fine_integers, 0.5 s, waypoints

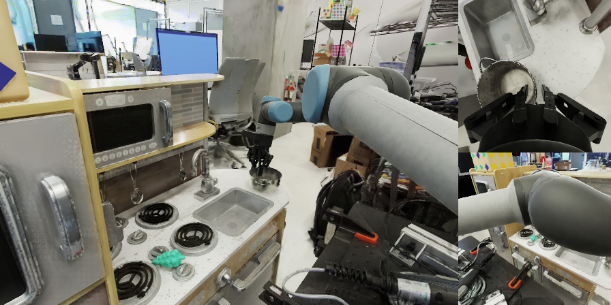R 760 -413 113, -2 26 -96, 95 -29 -10, 32. Camera 223 390 562, 61 -71 -36, -75 -66 3
75968,-41287,11285,-23480,-17101,-2018,3189

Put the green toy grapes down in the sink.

74442,-41553,15674,-23919,-16760,-2010,3323
